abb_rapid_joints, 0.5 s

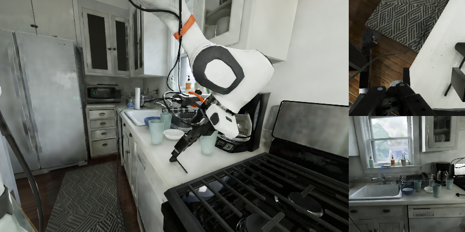R joints -28 12 -15 -124 29 107 33, 396 -219 107, -1 58 -82, 100 -2 -3, 53. Camera 17 -405 319, 85 47 -21, 49 -87 4
MoveAbsJ [-27.6,12.4,-14.9,-124.1,29.4,107.3,33.2], vmax, fine, tool0;
g_MoveTo 53.4;

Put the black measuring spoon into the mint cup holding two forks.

MoveAbsJ [-30.7,16.1,-15.8,-126.4,46.3,114.3,38.0], vmax, fine, tool0;
g_MoveTo 54.0;
